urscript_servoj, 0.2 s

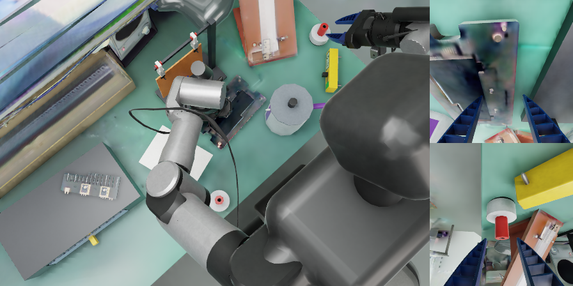R joints 27 -69 11 -104 -62 9 85, 307 -428 93, 64 13 -76, -19 98 0, 46. L joints -58 18 -65 -61 64 59 -56, 384 -35 24, 4 -27 -96, 99 11 1, 60. Camera 124 212 1202, 14 -13 -98, -67 -74 0
servoj([0.4747, -1.2127, 0.1892, -1.8185, -1.0878, 0.1507, 1.4911]) # right
rq_move(140) # right
servoj([-1.0201, 0.3106, -1.1388, -1.0590, 1.1159, 1.0378, -0.9810]) # left
rq_move(106) # left

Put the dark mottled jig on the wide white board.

servoj([-1.0159, 0.3049, -1.1427, -1.0537, 1.1159, 1.0373, -0.9787]) # left
rq_move(114) # left
